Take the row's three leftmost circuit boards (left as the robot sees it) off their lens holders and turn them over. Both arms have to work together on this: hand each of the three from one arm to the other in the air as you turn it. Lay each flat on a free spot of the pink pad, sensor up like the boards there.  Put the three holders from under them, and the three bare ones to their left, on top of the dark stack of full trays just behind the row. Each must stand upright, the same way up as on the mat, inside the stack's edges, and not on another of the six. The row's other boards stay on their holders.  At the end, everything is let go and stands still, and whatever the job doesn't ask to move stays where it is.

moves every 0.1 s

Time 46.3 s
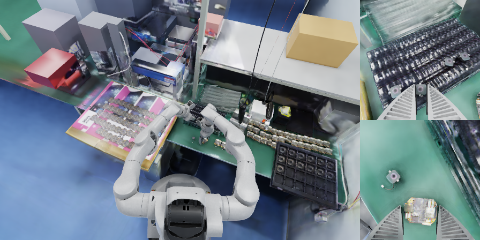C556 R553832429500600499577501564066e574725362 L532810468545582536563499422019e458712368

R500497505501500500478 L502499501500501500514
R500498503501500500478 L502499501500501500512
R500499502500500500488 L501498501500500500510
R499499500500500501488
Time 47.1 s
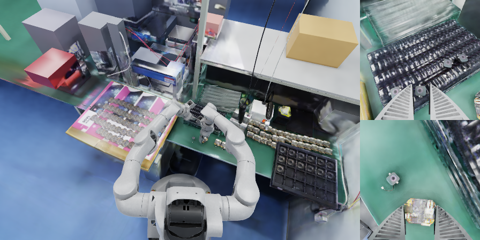C556 R553830430500600499577500564057e577724361 L532807468545582536563499422030e456712368

R496475500504498506490 L492479490496498493500
R490472502508496512490 L490482484492495487500e463519493
R496479499510495516490 L487491481489493483500e463526490
R494486497510494518490e572497472 L489500478488493482500
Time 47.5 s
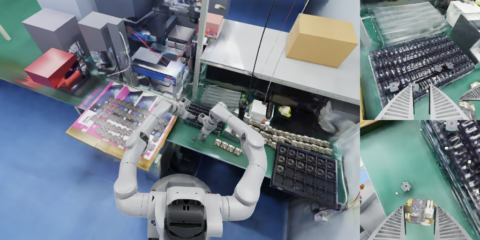C556 R548819431482598511572505569057e596722356 L530799462558575531566478428030e444718366

R492488497511494519490e565496467 L490503477487492481532
R491482503513495519490 L490501478487492481532
R490482502512494519490 L490502477487493481519
R489485499511494519490 L490501478487493480500
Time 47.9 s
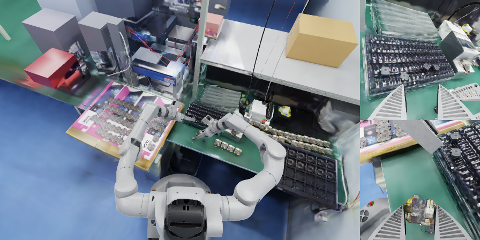C556 R543813432457587524563510577057e617722342 L527797455575561525562448441061e433727360

R488485500512494519490 L490502478487492480500
R488486499512494519490 L491502478487492481500
R488486498511494519490 L492503476487493481500
R488486498511494520490 L492502477487493481500
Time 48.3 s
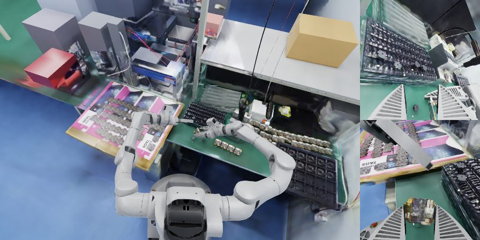C556 R536805433433567533553511584057e625727330 L524794447587543525549424459061e426737352

R489486499512494519490e504523478 L492501477487493481500
R489487499512494519490 L492501477487493480500
R488492495511493519490 L493502477487493480500e489523473
R487491496511493519490 L492503477487492480500e490522472
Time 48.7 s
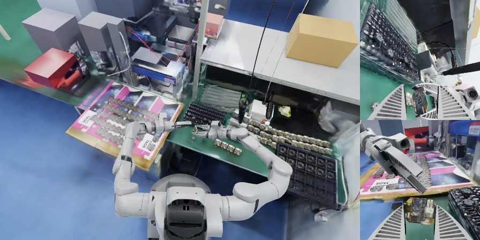C556 R532798433416540535542508591057e623736325 L522791439594521528527407478061e423747343

R485486498511494519490 L488505480487491482500
R484487498511494519490 L489504480487492482500
R486489498510494517490 L495502479489494483500
R487492498509495514490 L496503481490495485500
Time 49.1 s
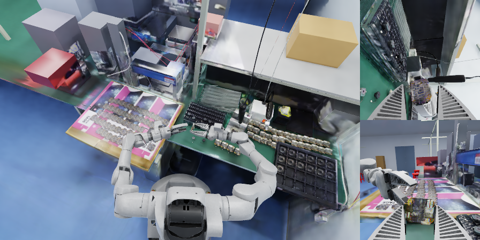C556 R527792433406513532533502595057e611748328 L517790433593503536505400495061e421755332

R489495499506497510490 L497504486492496489500e498510484
R491497499504498507490 L499502489494498492500e496504490
R495498499502499504490 L496506496497498498500
R498500499 L498504500
